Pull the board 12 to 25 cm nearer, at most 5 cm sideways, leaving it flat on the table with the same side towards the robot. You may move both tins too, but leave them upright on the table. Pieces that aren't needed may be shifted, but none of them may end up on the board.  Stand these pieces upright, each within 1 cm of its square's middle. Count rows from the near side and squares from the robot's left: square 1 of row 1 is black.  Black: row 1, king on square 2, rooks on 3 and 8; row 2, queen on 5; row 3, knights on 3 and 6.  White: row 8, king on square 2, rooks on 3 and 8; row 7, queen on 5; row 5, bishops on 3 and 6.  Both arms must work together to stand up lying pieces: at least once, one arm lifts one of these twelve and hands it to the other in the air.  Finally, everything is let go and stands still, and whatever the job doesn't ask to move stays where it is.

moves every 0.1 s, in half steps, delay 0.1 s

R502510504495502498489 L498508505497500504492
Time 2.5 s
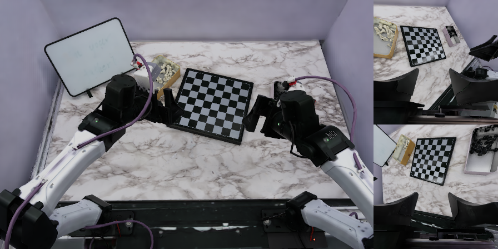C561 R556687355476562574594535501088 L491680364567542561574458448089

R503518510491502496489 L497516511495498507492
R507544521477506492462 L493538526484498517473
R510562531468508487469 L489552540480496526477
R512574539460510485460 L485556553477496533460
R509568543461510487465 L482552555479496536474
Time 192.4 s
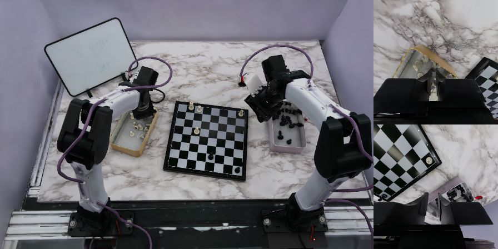C561 R569719378482595526569494572029 L462735388488591540595499531011

R534476505517560507500
R536478504517560507500
R536480504517560507500
R536480504516560505500
R537482505518560504500
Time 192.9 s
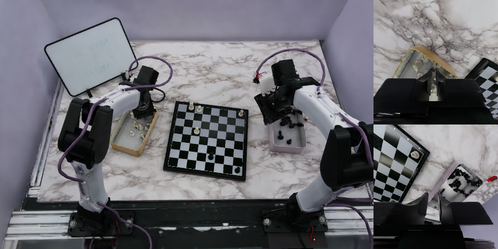C561 R575718374489594532589495545029 L462735388488591540595499531011

R537482505518560504500
R539486502518560504500
R540484503518560504500
R537486505518558504500
R533486507517552502500
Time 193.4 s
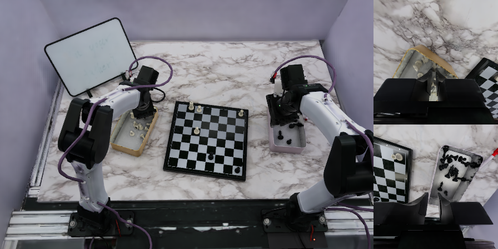C561 R581719371498594535599497513029 L462735388488591539595500531011

R529486507516544500500
R522484511518532500500
R522484511517530498500
R522484511517528498500
R526484511515532499500
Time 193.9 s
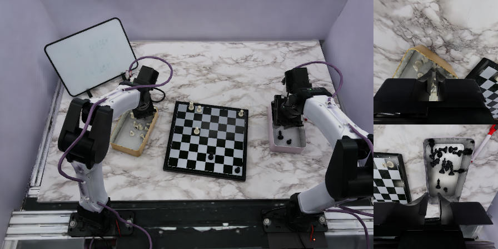C561 R584720369504593536600499491029 L462735388488591539595500531011

R527486508515532499500
R522484511515524499500
R516484512514516497500
R512482514516510496500
R510482515515508494500
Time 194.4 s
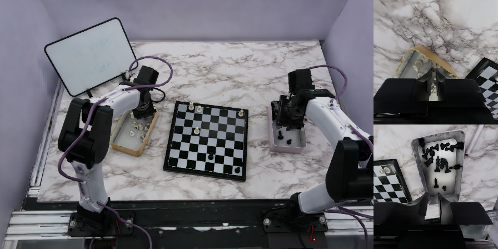C561 R587720369508593535598500479029 L462735388488591539595500531011

R510482515515506494500
R510482515513504495500
R508484514512502496500
R506490511508502498500
R503496505
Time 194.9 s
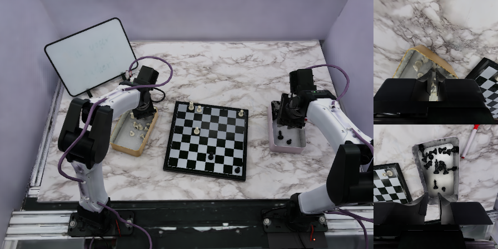C561 R588718370510591540597500476029 L462735388488591539595500531011

R503502501
hold
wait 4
R499494507499500498500 L500480500505500497490
R500488513498500496500 L500462500511500494490
R503482539493498490500 L500444500515500494490
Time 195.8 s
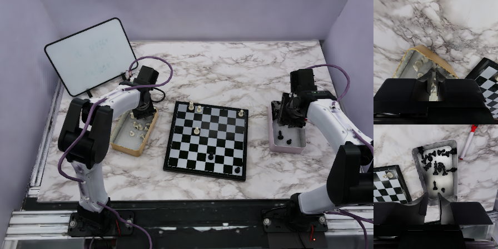C561 R588718370511590541597499476029 L462735388488591539595500531011

R502478564487498484500 L503426501520500491490
R505500574483498482500 L505414504525498491490
R508528557481500481500 L503414505527496490490
R511544521481500485500 L498438492519482490490
R514542504485502490500 L491460478513468491490
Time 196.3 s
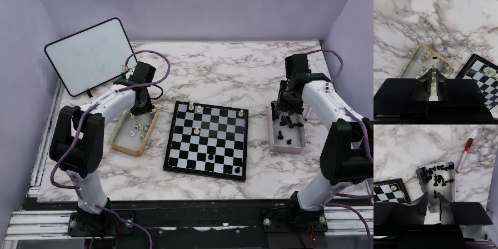C561 R590718382518591537596491474029 L462725387490589545595495531011

R510522502493500495500 L486478465509454491490
R506510503 L483484459507446492490
R502510504 L485482458509442491490
R501510502 L484478461511440492490
R501510502 L482478462511438492490
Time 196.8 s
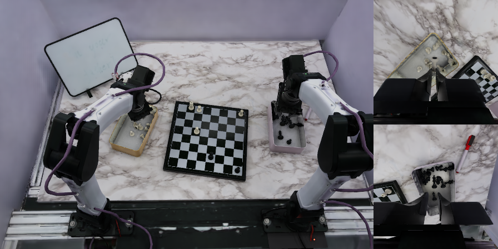C561 R591721382520592534596488474029 L459723379482590540583492556011

R501510502 L481482460511438494490
R501510502 L480484458511438494490
R501506502 L478486455509438495490
L478486455508438494490
R500496504 L477484456509438495490
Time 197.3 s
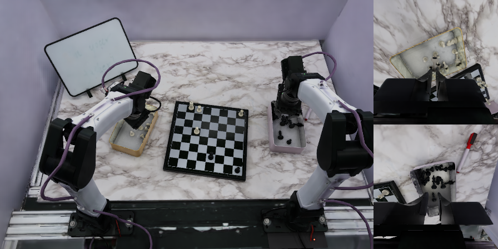C561 R591723382521592532596487474029 L457722371472591531559491580011

R500494504 L477486453509438495490
R500494504 L476488451507438496490
R497496504 L478494455505444497490
R497496504 L479502461504450500490
R499496503 L482520471500464504490
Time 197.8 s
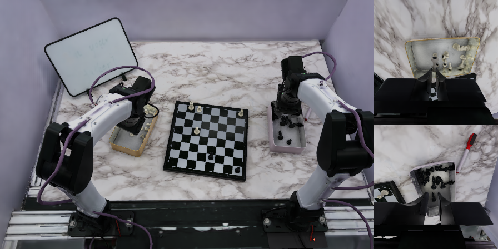C561 R591723382521592532596487475029 L455722364467592520530490595011

R499496503 L488532482498476505490
L490540490496486509490
L492548493494492510490
L493544495496496509490
L493530499499496507490
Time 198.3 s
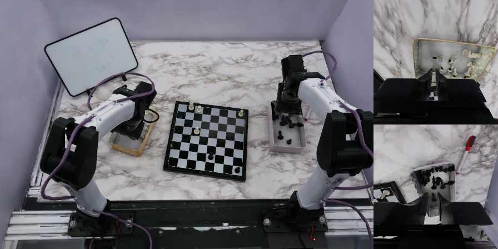C561 R591722383521592533596487475029 L454728361463592511521496598012

L495522503503498505490
L496520505503498505490
L496524505501498506490
L495522503501498506490
L495522503501498506490
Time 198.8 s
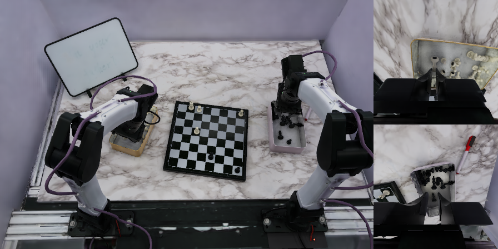C561 R591722383521592533596487475029 L454731361462592509521499598012

L496518505501498506490
L496516505503498505490
L496512505503498505490
L497504506506498503490
L498502508506498503514
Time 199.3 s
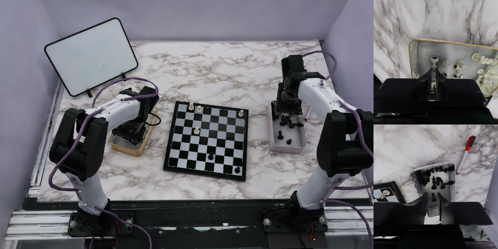C561 R591722383521592533596487475029 L454734361461592506521503598012

L498500508506498503510
L497500506506498503509
L497500506506498503500
L496500505505500504500
hold
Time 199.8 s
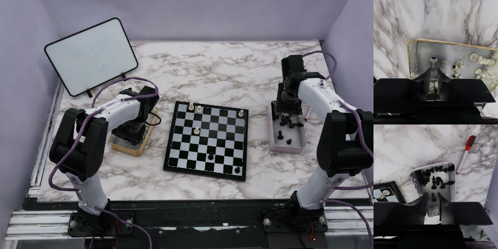C561 R591722383521592533596487475029 L454734362460591508520501598021

hold
L498502496
L498502496
hold
hold
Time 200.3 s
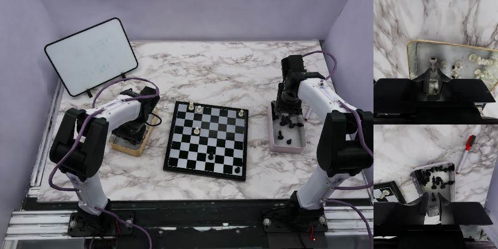C561 R591722382521592532596487475029 L453734362459591509520500598021

R501512497497500499500 L501494497502500499500
R501522497493500499500 L501488497504500498500
R503536496488502499500 L502466499511500494500
R505546493486502499500 L502442504516500492500
R506540494488502499500 L503420505519500490500
R505528497491502500500 L502414504518500491500
R506520499 L500424500512500493500
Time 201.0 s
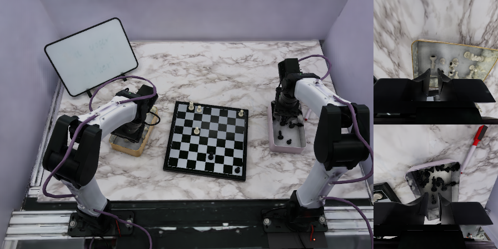C561 R591728381522594525596485476029 L453728362461591515520493598021

R506518499496502500500 L501434502509500495500
R505514502 L503438505509500495500
R505510502 L505448509509500495500
R505514502497502499500 L504458507509500495500
R507518501496502500500 L505466509507500496500
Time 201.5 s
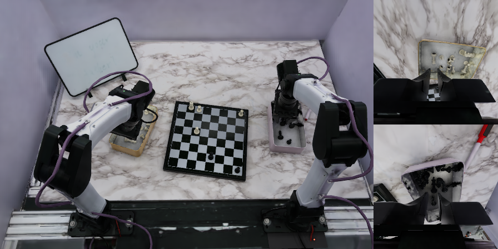C561 R592731381522595523596484476029 L453721361462591517520490597021

R507522501495502498500 L506470511507500496500
R509522500495504498500 L506472511507500496500
R509518500496504500500 L507472512507500496500
R510516502496504500500 L506474511507500496500
R508512502 L504482507505500497500
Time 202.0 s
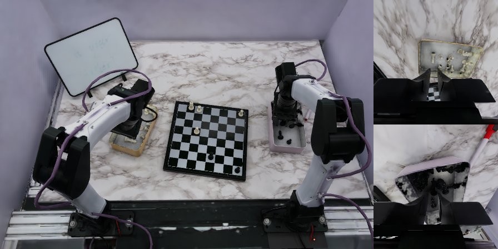C561 R592735379522596518596482476029 L453718362463591519520488597021

R506508503 L501492502
R505504504
R505504504
R505504504500502500471
R505504504500502500471
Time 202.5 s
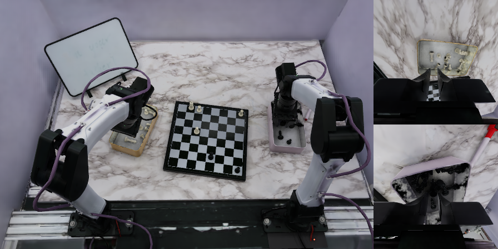C561 R592735380522596517595482476024 L453717362464591520520486597021

R504502503500502500482
R504502503502502499482
R501502502502502499482
hold
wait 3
R501480502507500501490 L509494500498504496500
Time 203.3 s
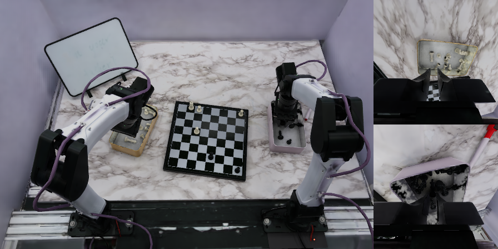C561 R593735380523596517595482475019 L453717362464591520520486597021

R501460502514500501490 L518488500499510494500
R503428501525500500490 L539466497497522486506
R502394499535500502490 L559452491494534480506
R485384492539494502490 L575434487491544475510
R467394488542488503490 L582426484489550472506
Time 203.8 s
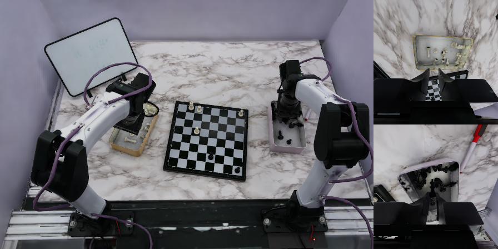C561 R593725381522593530595486473019 L460711364472593525529484594028

R438432477535478502490 L579430478488550473510
R414464471530470502490 L575438474486548474506
R414480478526470502490 L560454473486542478500
R415480482528472501490 L560460473484540479500
R416474488533472503490 L564462475484542479500
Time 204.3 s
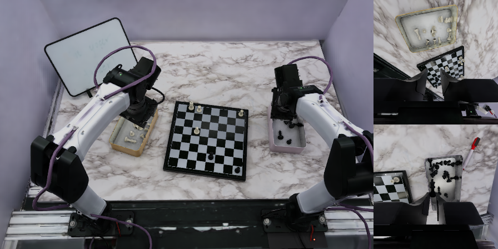C561 R581717376516586548598491485019 L471697363492596527548480585038

R424472488532474501490 L561468479485540481500
R418472487533474503490 L568476482485542481500
R417470490536474504490 L569484481484542479500
R424476488531476504490 L566488483485538481500
R419476489534474505490 L574498486487540480500
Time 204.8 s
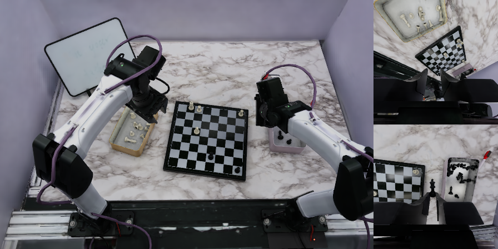C561 R565715372505577563600492502019 L482690362508597524563477574038

R417474490536474504490 L582506488488542477500
R422476489534476505490 L578510490489540479500
R419474489534474505490 L581520495491536478500
R418472491537474505490 L582524502492534477500
R425474490534474505490 L575524505495530478500
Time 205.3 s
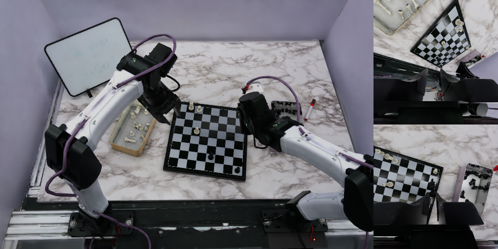C561 R552714370494567574598491515019 L492691360519597515573476564038

R418472487534472505490 L563538507497524481500
R417470490537472505490 L550550509500516484500
R422470489534474505490 L540552506501510488500
R418474487536472504490 L530546500498508492500
R416478488536472504490 L524530499498508492500
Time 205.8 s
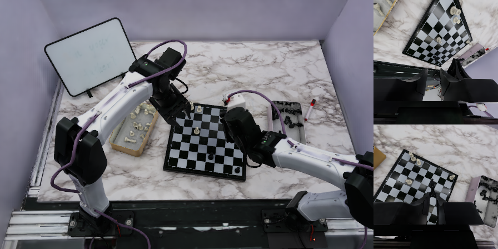C561 R536712366480554581595490530019 L499697362525596513577472557038

R423486487533474503490 L521522500498506492500
R419488484533472503490 L516522496494506494500
R423482487533472503490 L512522493494506497500
R423478487534472505490 L511522492494506497500
R444478489527480504490 L510522493494506497500
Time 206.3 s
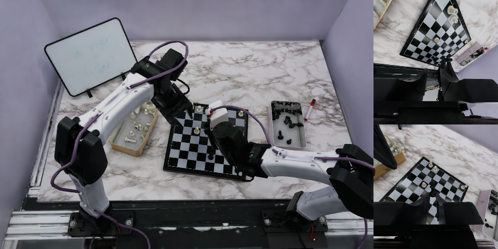C561 R522712363466541584588484544019 L501698362527595514577470556038

R452478491523482506490 L508516494496504497500
R459478490521484505490 L505506497
R458484489520484503490
R463490486517484502490
R469490485516486500490
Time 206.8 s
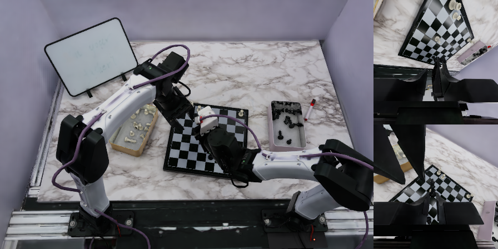C561 R513711362457531585584479550019 L502700362529595511578470555038

R475488486514488501490
R475488486513488502490
R475490486513488502490
R475492486512488501490
R479492486510488502490
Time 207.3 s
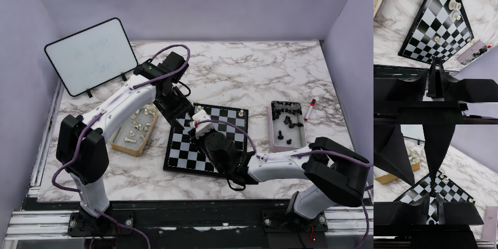C561 R509711362454527585582477552019 L502700362529595511578470555038

R486492487507490501490
R492490489507492501490
R492492489505492502490
R493494488504492500490
R493496488504492500490
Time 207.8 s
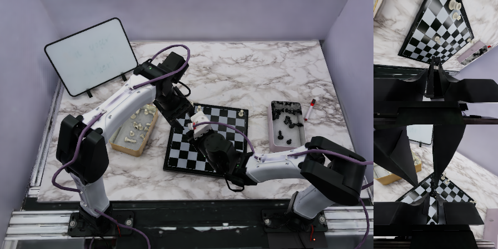C561 R508710362453525585582476552019 L502701362529595511578470555038

R493496488503492501490
R493494490503494501490
R493492495
R495492498
R497494499
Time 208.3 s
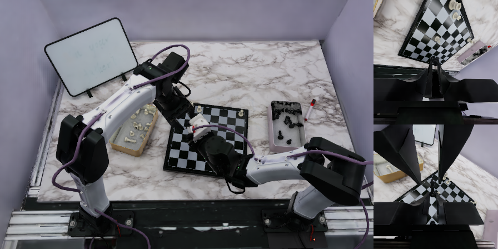C561 R507711360451524584580475554019 L502701362529595511578470555038

R500494500
R500494500
R501494502
R501496502
R501496502
hold
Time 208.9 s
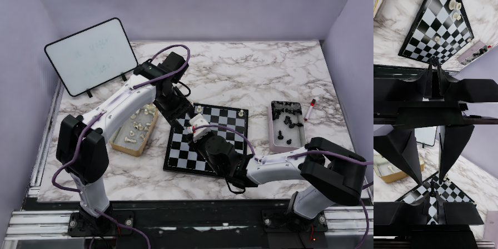C561 R507710360450524583580475555019 L502701362529595511578470555038

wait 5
L504500503
L506500503
L507500505
L511500508
L514510509498502501500
L515518508496502502500
L516524509495502503500
L516530512493502504500
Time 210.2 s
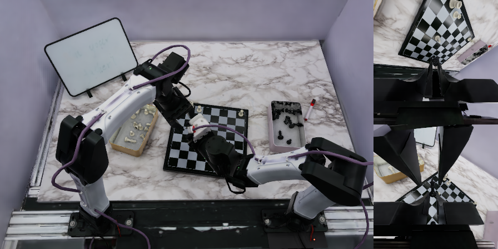C561 R507710360450524583580475555019 L502700361529595511578470555038

L516532512493502504500
L516528512495502503500
L516524514495502503500
L518522513
L516522514
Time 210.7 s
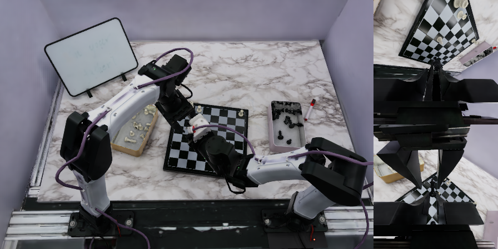C561 R507710360450524583580475555019 L502704361527596507579474556038

L516516512
L514510513
L514510513
L514510513
L514510513
L514508513
